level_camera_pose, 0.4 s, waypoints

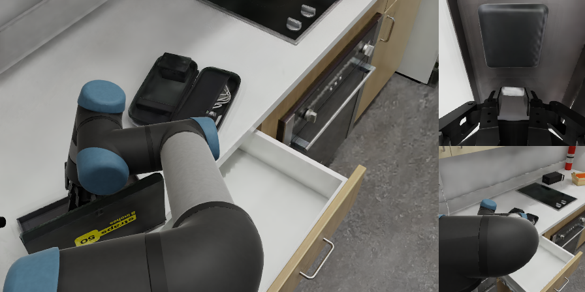R -280 913 585, -30 94 -18, 52 0 -86, 30. Camera 952, 0 77 64, 100 0 0
R430728396470594482552500414030

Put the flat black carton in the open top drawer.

R430729396470593481552500415044
